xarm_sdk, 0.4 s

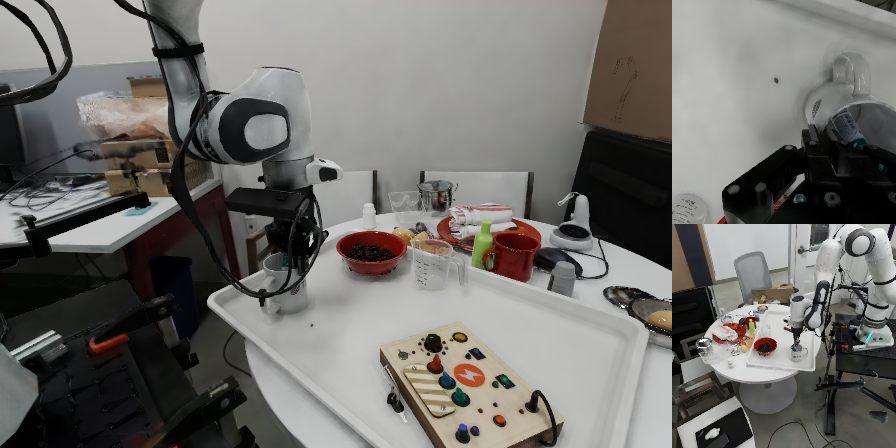R 443 101 96, 0 1 -100, -35 94 1, 5. Camera 136 -378 417, 59 71 -39, 75 -66 -6
arm.set_servo_cartesian([443.2, 101.3, 95.5, 179.7, 0.1, -159.8])
arm.set_gripper_position(54)

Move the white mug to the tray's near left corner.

arm.set_servo_cartesian([443.2, 101.5, 95.5, 179.7, 0.1, -160.0])
arm.set_gripper_position(40)
